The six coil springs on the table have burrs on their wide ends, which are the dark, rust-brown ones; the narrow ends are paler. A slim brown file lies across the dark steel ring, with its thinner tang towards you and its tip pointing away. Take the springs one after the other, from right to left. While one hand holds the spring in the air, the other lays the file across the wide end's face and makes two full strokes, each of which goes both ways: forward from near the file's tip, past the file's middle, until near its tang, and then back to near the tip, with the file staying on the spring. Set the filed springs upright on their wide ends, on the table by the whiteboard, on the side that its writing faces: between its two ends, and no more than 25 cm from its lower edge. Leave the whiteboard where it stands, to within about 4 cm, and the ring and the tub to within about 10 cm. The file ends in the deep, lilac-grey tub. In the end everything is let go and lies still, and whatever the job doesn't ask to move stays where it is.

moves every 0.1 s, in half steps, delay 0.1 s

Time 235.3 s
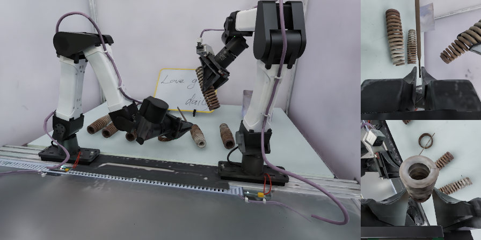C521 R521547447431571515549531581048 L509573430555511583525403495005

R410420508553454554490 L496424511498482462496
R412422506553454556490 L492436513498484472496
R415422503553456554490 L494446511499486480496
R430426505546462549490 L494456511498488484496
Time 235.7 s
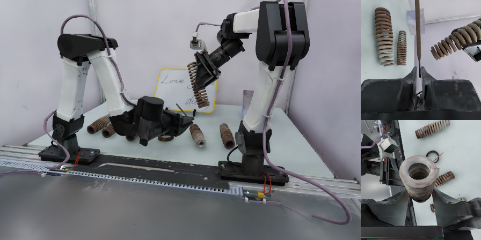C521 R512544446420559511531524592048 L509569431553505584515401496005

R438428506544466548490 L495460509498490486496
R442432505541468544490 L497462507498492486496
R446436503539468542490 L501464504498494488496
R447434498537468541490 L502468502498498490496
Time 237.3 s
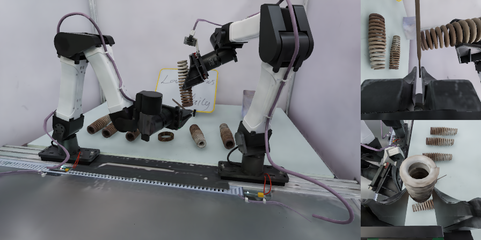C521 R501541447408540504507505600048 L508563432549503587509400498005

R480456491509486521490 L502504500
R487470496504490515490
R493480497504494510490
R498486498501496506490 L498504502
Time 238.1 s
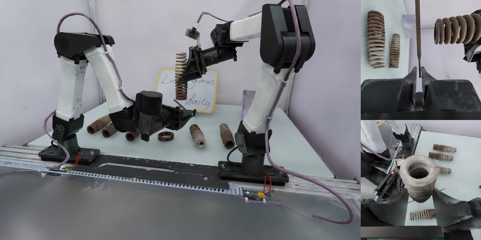C521 R499536446404529499499501600048 L509564432550503586509400498005

hold
R502504502
R502506500
R502506500
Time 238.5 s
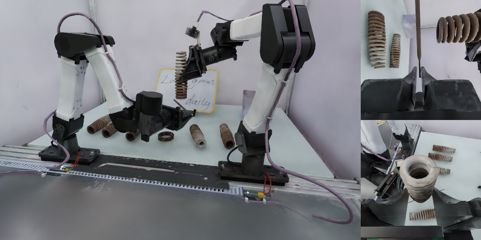C521 R499535446404529499499500600048 L509564432550503586510400498005

R500506500
R500506502
R500506502
R501506504
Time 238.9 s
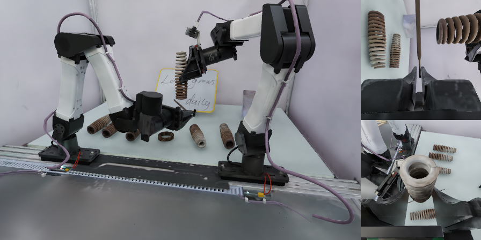C521 R499535445404529499499501600048 L509564432550503586510400498005

R501506504 L502488471499506496496
R500504502 L505478444499514492496
R500504502 L506478446499514492496
L503470443496514490496
L500468451496512490496
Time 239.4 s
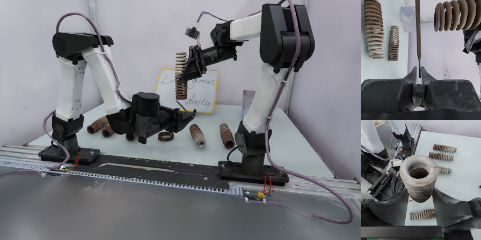C521 R499535446404530499499501600048 L509563424556502583508400497005

L500464449496512488496
L500460449494512489496
L500456460494510487496
L499456470494506487496
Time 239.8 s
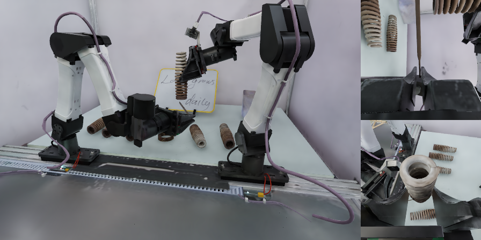C521 R499535446404530499499501600048 L510562417562502579506400498005

L499462480494504491496
L496460476494506489496
L494452473494506487496
L494456475494506487496
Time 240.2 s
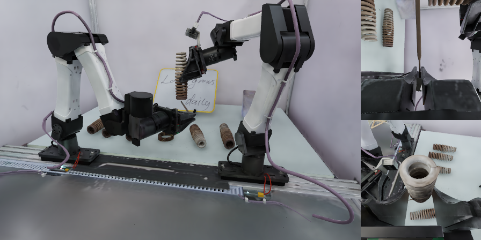C521 R499536446405530499499501600048 L510560413564501577504400498005

L495462483494504489496
L497468494494500491496
L498470498497500492496
L498470498497500492496
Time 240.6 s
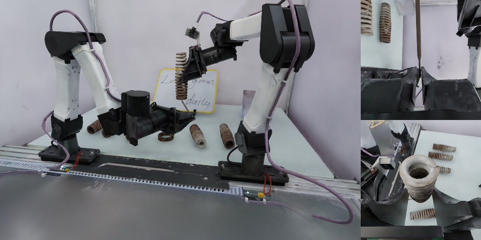C521 R499536446405530499500501600048 L509559411566501575503400499005

L498472498497500492496
L498474498497500492496
L498482498
L498492498
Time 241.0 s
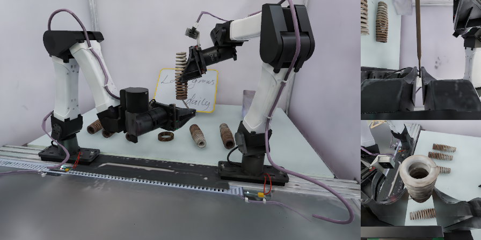C521 R499536446405530499500501600048 L509556411566500575500400500005

L500496498
L500496500
hold
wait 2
L500494500
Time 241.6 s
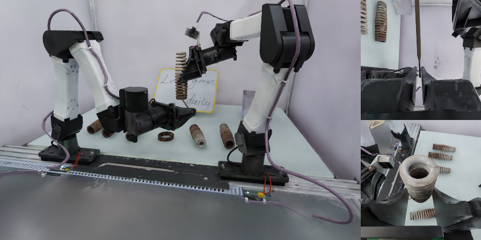C521 R499536446405530499500501600048 L509555411566500575500400500005

L498492500
L500492526498492498496
L500494553498486498496
L501496581498478500496
R502502498 L498500604500472500496
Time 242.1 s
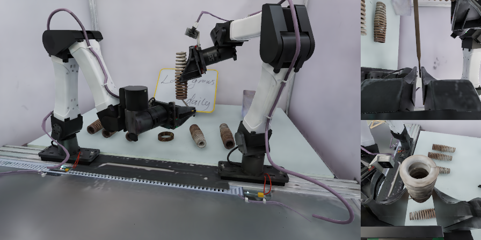C521 R499535446405530500500500600048 L509554415563500577498400501005

R501502496 L497502608500470502496
R501504496 L492504604500470502496
R501504494 L488504603500472500496
R503508493493502497490 L487502597500472500496
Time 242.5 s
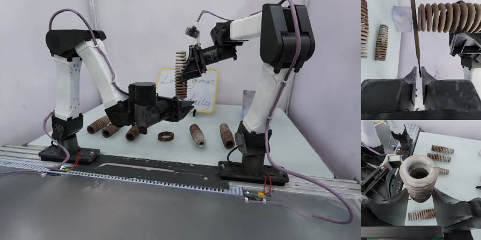C521 R498535447404529500499498600048 L509554430552500586500400500005

R503508495493502497490 L488502575500478498496
R503510495491502495490 L490500554497484496496
R504512497491502495490 L498500502497498494496
R504512497493502495490 L505498465497508494496
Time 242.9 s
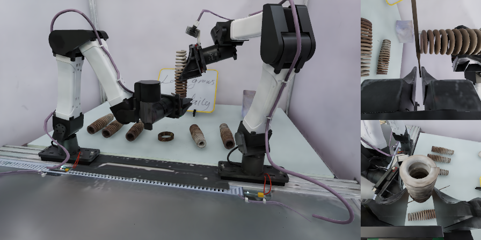C521 R498534446404529499499499600048 L508555437546500589503400499005

R502510502495502497490 L506496461497510492496
R501508504 L507494442496516490496
R500504512506502497490 L507492428494520489496
R499504516508502499490 L508492412494524489496
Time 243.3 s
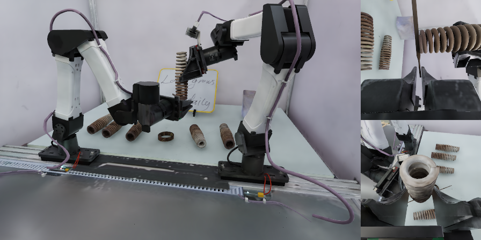C521 R499535444404530498499505600048 L508555430551501586504400499005

R499502516510502498490 L507492404494528491496
R498500514510502500490 L503492406494526491496
R498496512510500500490 L503492429494520491496
R499496508509500503490 L502494451495514493496
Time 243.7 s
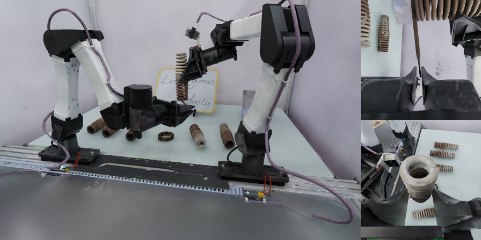C521 R499536446405531500501503600048 L509555414563500578502400499005

R498494502 L502494475495508493496
R498494500 L504496515495496495496
R497494496 L505496546497488494496
R499496494 L504496574497482496496
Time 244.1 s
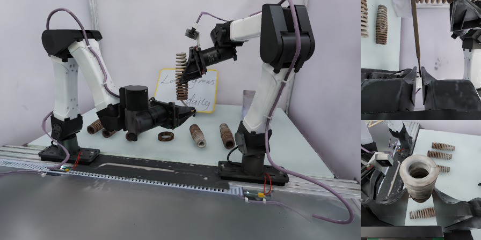C521 R499536447405531501501500600048 L509555413564500577501400500005

R499496492 L503498597497476496496
R500498488494498501490 L500500605498472498496
R500500486492498501490 L496500604498474498496
R502500486490498500490 L492500601500474498496
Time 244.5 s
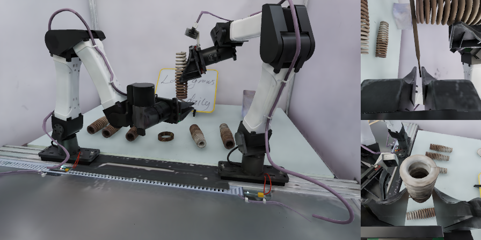C521 R499535448405530502501497600048 L509554427554500584500400500005

R502502486490498500490 L489500595500476498496
R502502488490500500490 L489498573499480496496
R502504489490500500490 L492496552497486494496
R503506491491502497490 L499494504497498492496
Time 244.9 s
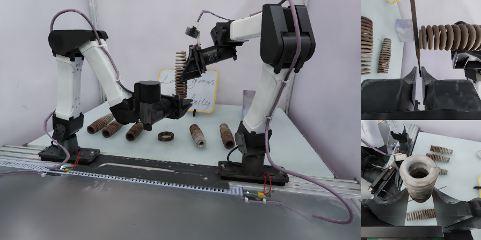C521 R498535447404529500499497600048 L508555437546501589503400499005

R501506496491502497490 L505494465496508490496
R502504500 L506492461496510488496
R501504504 L505490443496514488496
R500502514508502499490 L507490432494518487496
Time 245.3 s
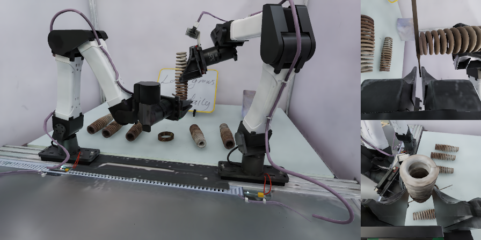C521 R499535444404529497499506600048 L508555433548501587504400499005

R499500516512502498490 L508490422494522489496
R501500518512502498490 L508492434494520489496
R499500516512500498490 L506492448494516491496
R498498514512500500490 L504492459494512491496
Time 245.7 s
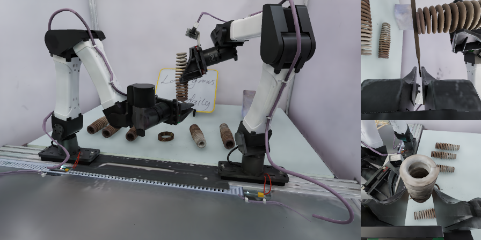C521 R499536444405530498500506600048 L509555422557501582503400499005

R498498514510500500490 L504494461494512491496
R498496512510500500490 L504494463495512493496
R499496508506500501490 L504494471495510493496
R498496502 L502496475497508494496
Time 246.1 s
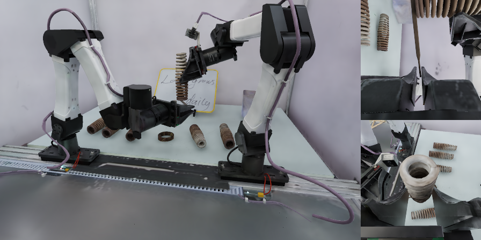C521 R499536446405531500501502600048 L509555417561500579501400499005

R500496500 L502496477497508494496
R500496498 L502496477497508494496
R499496496 L504498477497508496496
R499496496 L503500481498506498496
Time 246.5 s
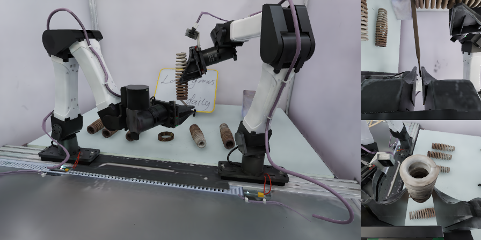C521 R499536446405531501501500600048 L508554414563500577500400500005

R499496494 L504500487498506498496
R499496496 L505500493
R499496496 L505500495
R499496496 L503500495
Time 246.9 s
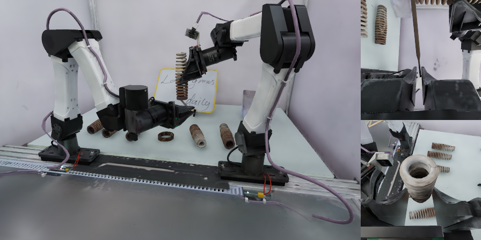C521 R499536446405531501501500600048 L508554412564500577500400500005

R499496496 L504500497
R499496496 L504500497
R499496496 L504502497
R499496496 L504502497
R499496496 L504504497
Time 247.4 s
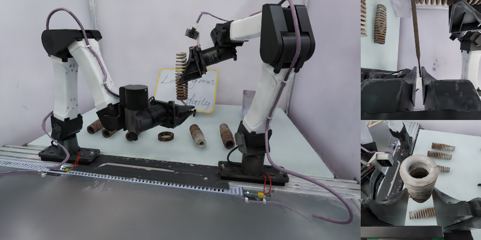C521 R499536446405531501501500600048 L509554412564500577498400501005

R499496496 L504504497
R499496496 L502502498
R499496496
R499496496
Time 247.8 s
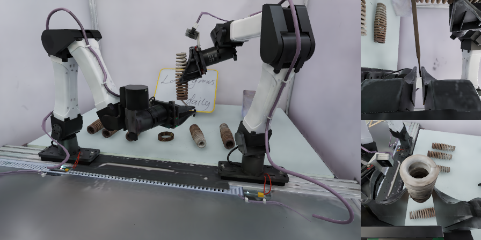C521 R499536446405531500501501600048 L509554412565500576499400501005

R500496498
R500496498
R500496498 L502520500503498506496
R497496496 L504540497506498511496
R497496496 L504552471508506513496
R498496498 L501562445511512517496
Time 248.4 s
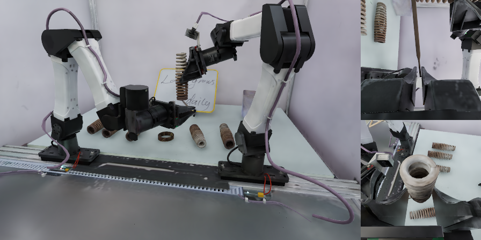C521 R499536446405531500501501600048 L509555411565501576500400501005

R500500512502504502490 L493558420510520515496
R500504526502508502490 L486542409508524511496
R500508538504512501490 L482526414505524507496
R498518561506518501490 L475528417505526507496
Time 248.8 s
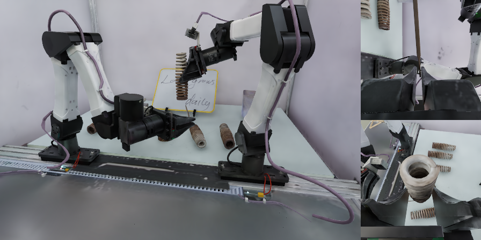C521 R499536447405530501502502600048 L508559397575501566504400498005

R499530581506526501490 L471530420505528507496
R501542599506534499490 L467532422507528507496
R504546613508540499490 L465534435507524509496
R505542623510544498490 L465536447507522509496
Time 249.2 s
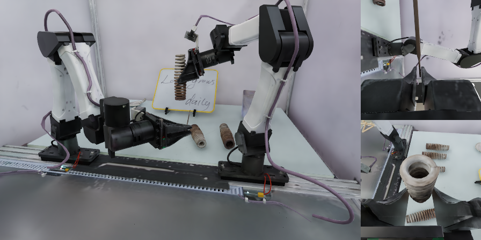C521 R498540455405529510511503599048 L505559383584501554504400497005

R507534620514544500490 L467536461507518509496
R505532623514546502490 L475534482507510507496
R508530624516550501490 L483530497507504507496
R507526618518548501490 L489526508507500505496
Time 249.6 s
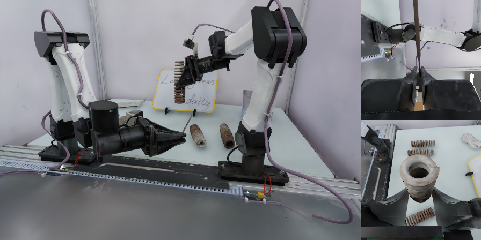C521 R497546468408530525527504596048 L502561376589502546504400496005

R507524620521550503490 L490526512507498505496
R505524623521550505490 L490526512505498505496
R506518614521548505490 L490526512507498505496
R504518615523548506490 L491524509505498505496
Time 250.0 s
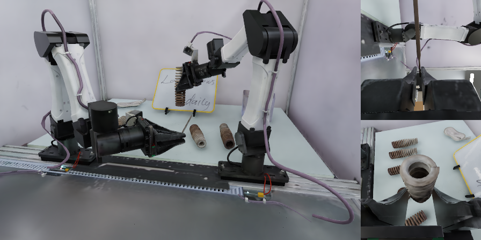C521 R498554481414530541544504590048 L501562377589502546505400495005

R504516613525550506490 L495518507
R503508607528548508490 L497514505
R505510609528550508490 L498512502
R507508610528552510490 L498510500
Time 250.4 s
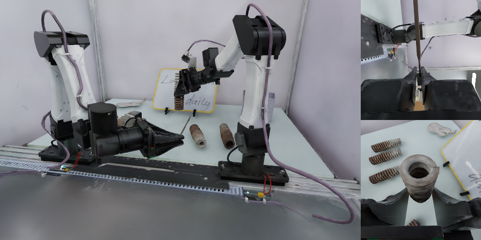C521 R497562492421530554558504582048 L501563378589503546506400494005

R511502606528550510490 L500506500
R511506606528550508490
R513504605528550508490
R509498608530550509490
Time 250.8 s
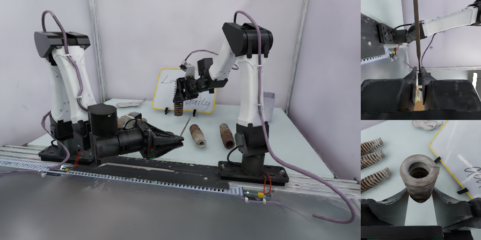C521 R497573502431532565570505571048 L501564377589503546506400494005

R507490598530544507490
R506472590530538507490
R507454582532530507490
R509450567529526506490
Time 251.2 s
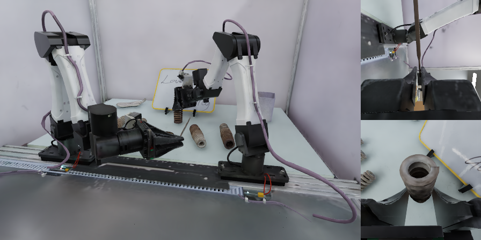C521 R496582509439533572578505563048 L501564377589503546506400494005

R509462557525522504490
R509470547521520503490
R509476543518518501490
R508482539516518501490
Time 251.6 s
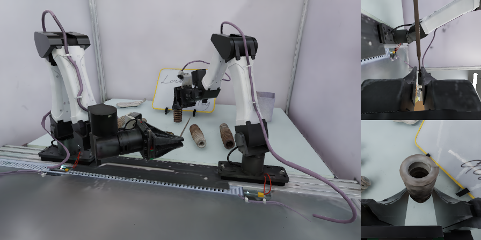C521 R496582511440531574578504562048 L501564377589503546507400494005

R510486537514516500490
R510492535512516500490
R511498533510516498490
R511502531508516499490
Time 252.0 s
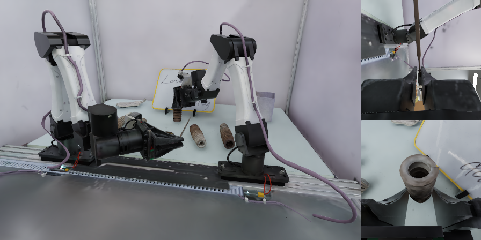C521 R495582513440530574578504562048 L501564377589503546507400494005

R513502528508518499490
R514502526508518497490
R514502524508516497490
R514502522508516497490
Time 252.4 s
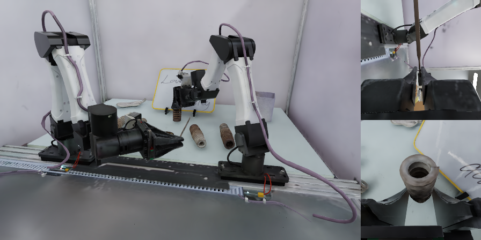C521 R495582514440530574578504562048 L501564377588503547507400494005

R514502522508516497490
R516502522508516497490
R515502520506516497490
R515502518504514497490
R514502514502512498490
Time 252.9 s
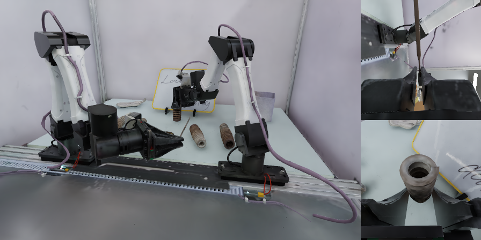C521 R495582515443528577580502559048 L501564377588503547507400494005

R513502508502510498490
R509502505500506500490
R506502501
hold
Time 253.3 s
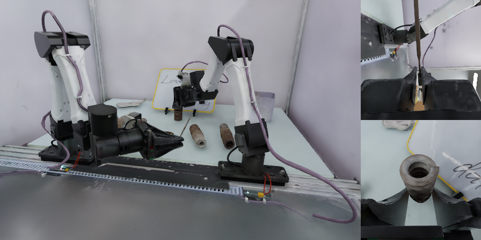C521 R497582517446528579583501556048 L501564377588503547507400494005

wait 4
R499502496
R497502496
R497502496
R497502496
R499502496
R499502496500500500535
R500502498500500500535
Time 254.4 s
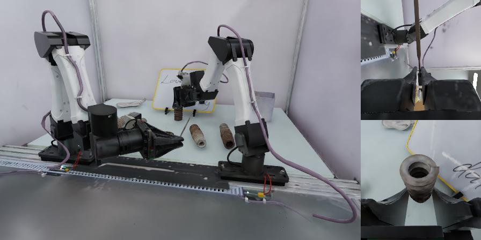C521 R497582517446528579583501556048 L501564377588503547507400494005

R500502498500500500533
R503506495
R503510495
R501510494
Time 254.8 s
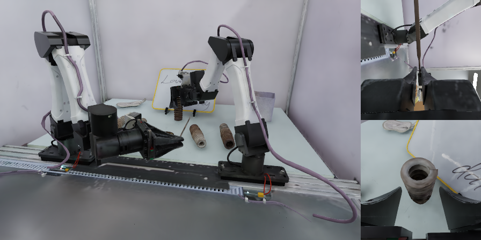C521 R496581517446527580583501556081 L501564377588503547507400494005

R501510494
R501508496
R504506497
R513496482
R525486464
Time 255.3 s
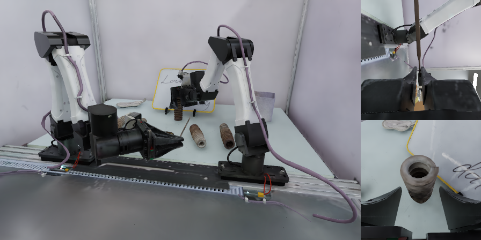C521 R497582516446528580583501556081 L501564377588503547507400494005

R536470444
R543436439
R548416442509500503500
R553426441502502500500
